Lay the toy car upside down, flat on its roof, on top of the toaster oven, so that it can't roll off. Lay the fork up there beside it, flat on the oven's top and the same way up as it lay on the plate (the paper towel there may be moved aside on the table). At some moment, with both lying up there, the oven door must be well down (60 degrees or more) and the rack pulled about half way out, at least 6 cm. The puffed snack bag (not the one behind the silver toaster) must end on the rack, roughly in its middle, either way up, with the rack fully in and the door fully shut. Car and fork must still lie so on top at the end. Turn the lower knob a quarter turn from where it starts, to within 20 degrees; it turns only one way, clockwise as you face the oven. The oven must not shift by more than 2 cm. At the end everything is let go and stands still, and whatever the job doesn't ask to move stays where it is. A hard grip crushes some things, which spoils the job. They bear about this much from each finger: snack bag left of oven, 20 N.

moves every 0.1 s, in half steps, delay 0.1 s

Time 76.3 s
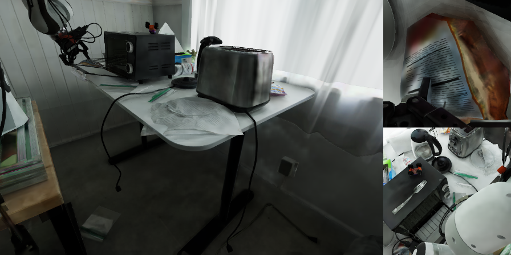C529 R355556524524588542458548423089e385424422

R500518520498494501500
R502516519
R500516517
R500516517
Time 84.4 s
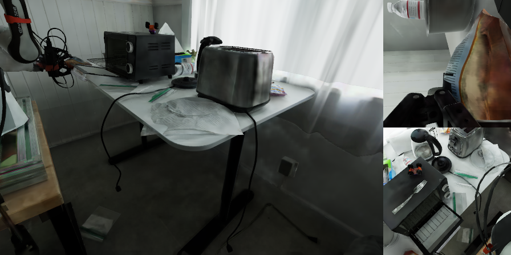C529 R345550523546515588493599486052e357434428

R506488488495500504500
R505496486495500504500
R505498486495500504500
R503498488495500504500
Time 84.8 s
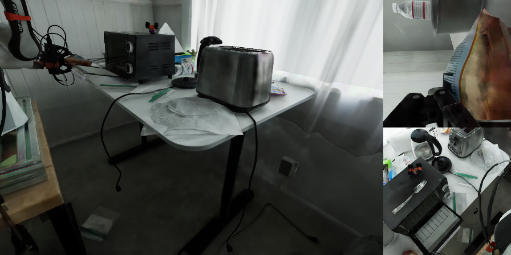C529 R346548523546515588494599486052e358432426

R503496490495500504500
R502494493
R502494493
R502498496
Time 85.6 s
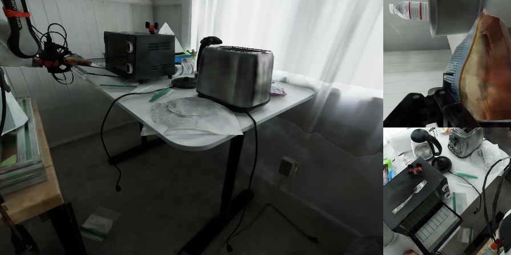C529 R346547522545518588492598484052e359430425

hold
hold
hold
hold
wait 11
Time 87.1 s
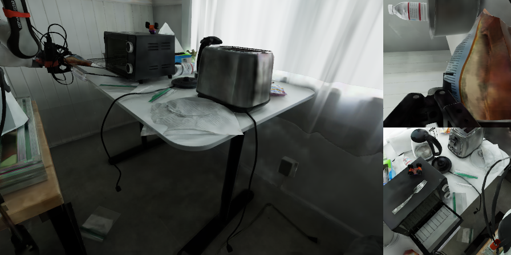C529 R346548522545518587492598484052e359430425

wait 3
R498510497
R495518496
R494524495
R493518498
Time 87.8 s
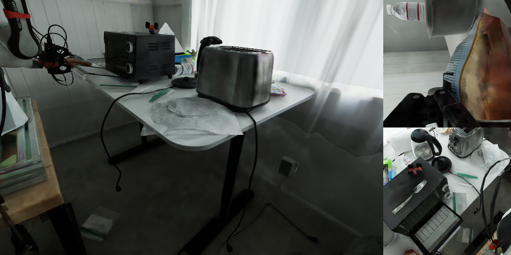C529 R346549522545518587492598483052e359431426

R490516497
R489514498
R488514497
R485514496
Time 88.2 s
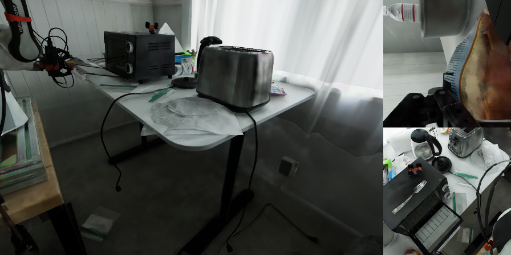C529 R347552521546519587492598483052e359433427

R485514496
R486508498
R489504498
R490500500504498502505
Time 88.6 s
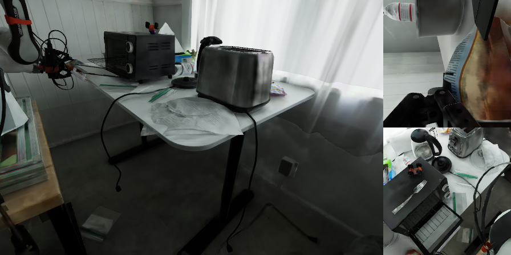C529 R346554521546519587493598482052e358435428

R492498499504498502505
R492496499
R492496499
R492498499
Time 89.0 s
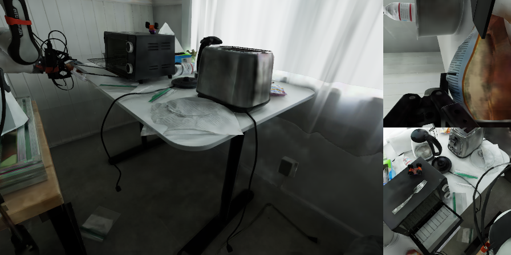C529 R346554521546519587493598483057e358435428

R493498498
hold
hold
hold
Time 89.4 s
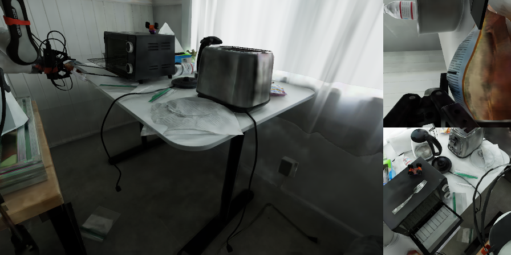C529 R344554520546518587492598484057e357435428

hold
R503500500500498500494
R501500502500498500494
R500500500500498500495
hold
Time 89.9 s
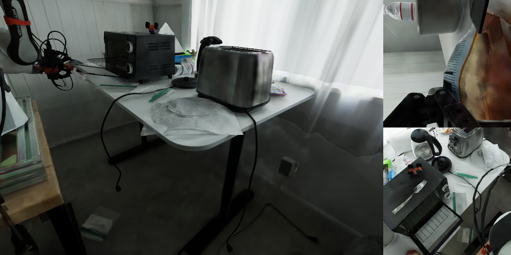C529 R345554521546518587492598484051e357435428

hold
hold
hold
hold
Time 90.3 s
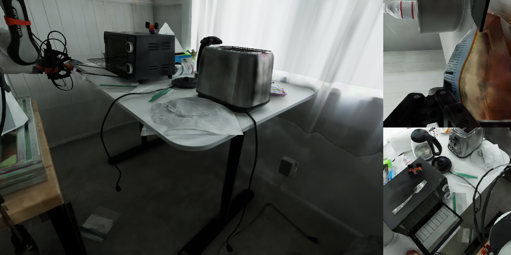C529 R345554521545517587492598484051e357435428

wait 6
R502484503
R506470505
R509456508
R513448508
R512460503
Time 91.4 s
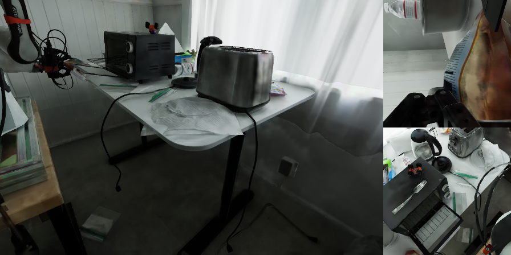C529 R345551522545517588492599486051e357434427

R512472499
R509486496
R508494497
R506498498
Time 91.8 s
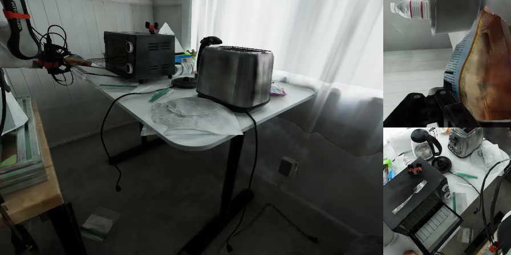C529 R345548522545516588491599486051e358431426

R506498498
R504496499
R504494499
R502496499
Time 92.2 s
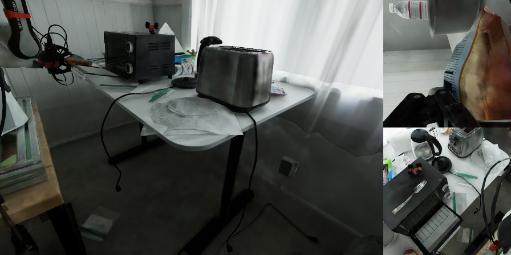C529 R346548522545517588492599485051e359430425

hold
hold
R498502497
hold
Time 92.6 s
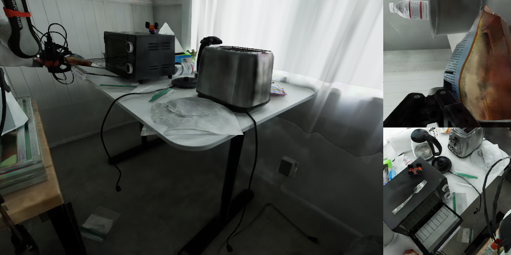C529 R346547522544518588492598484051e359430425

hold
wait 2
R511470504508506497500
R518438507512510493500
R524410509518514491500
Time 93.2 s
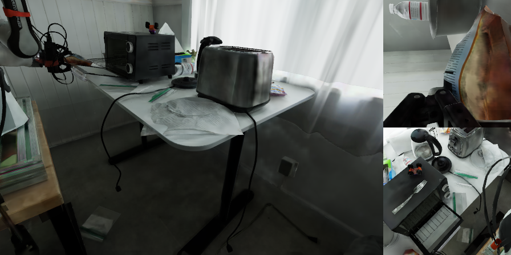C529 R347546522546517587492599485051e359429424

R528394507522516489500
R538396491519520488500
R551404475516524488500
R561424455513528490500
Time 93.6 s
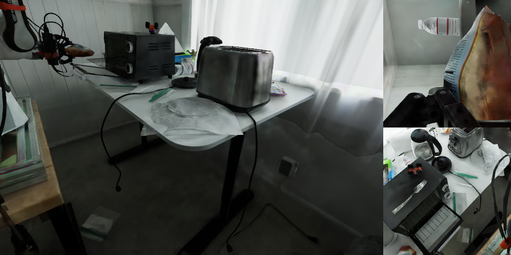C529 R352533523554508584495600493051e360425421

R567438443510530493500
R558454444508526494500
R556464438506528495500
R560472433503530498500
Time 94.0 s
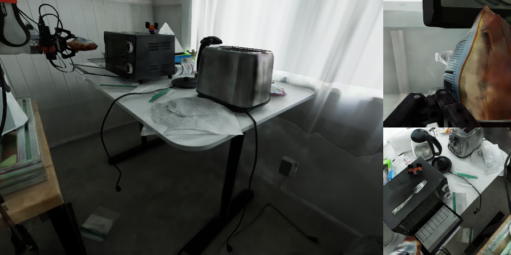C529 R362525516567504574497600497051e360421418

R552478436503530498500
R555482434503532500500
R559488431501534502500
R555490439501530504500
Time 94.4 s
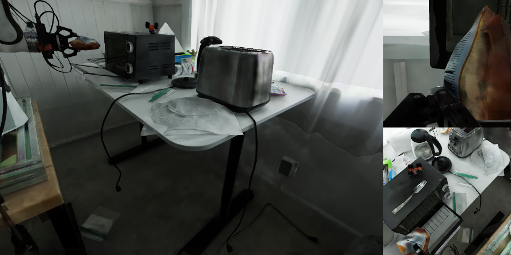C529 R371524506578505562497600496051e361419416

R563494443497528510500
R569498446496526515500
R559498459496520515500
R563504468492514523500
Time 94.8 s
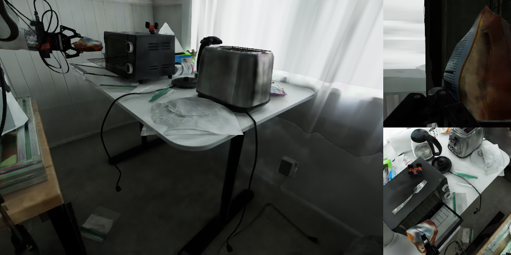C529 R381524497587510549492600494051e363417413

R571508475488510531500
R556504481491506524500
R564502485488504527500
R568506487486502531500
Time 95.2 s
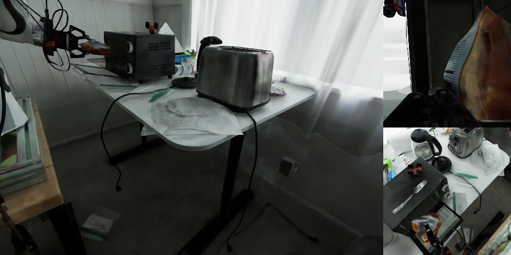C529 R390527494587524542479597489051e369412408

R572514499484502535500
R573512511485502534500
R554504512490500523500
R542504519493498518500
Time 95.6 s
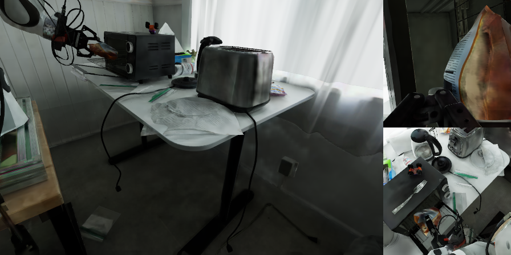C529 R401530494583541538463591482051e374408401

R530508520494498515500
R527510522495498514500
R529508526496498511500
R522502526498498507500
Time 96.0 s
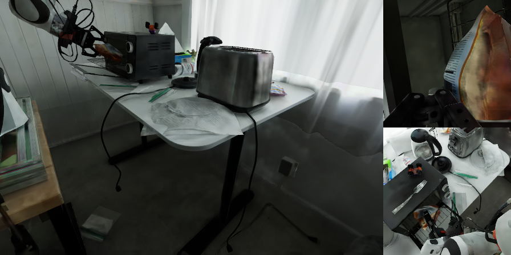C529 R405532495579550536455587479051e377406399

R518500527
R516502528500498503500
R516504528
R520506530500498503500
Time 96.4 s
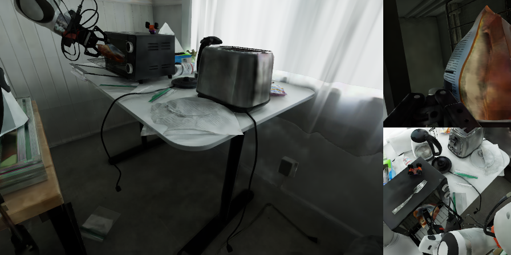C529 R408532496578552536453585478051e378406399

R521510532
R518510531
R514510529
R510510527
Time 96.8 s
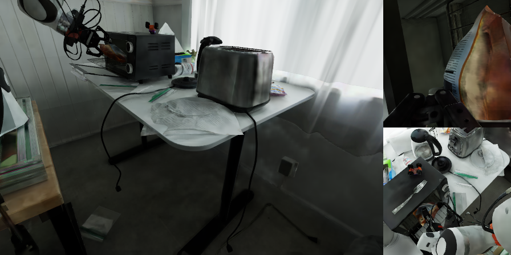C529 R409532497577553535452585478051e379407399

R506510525
R506508525
R507508522
R505508516
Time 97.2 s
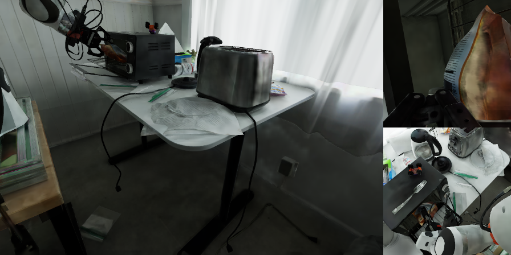C529 R410532498577553536452585478051e379407400

R502506509
R497506502
R495506496
R495506496
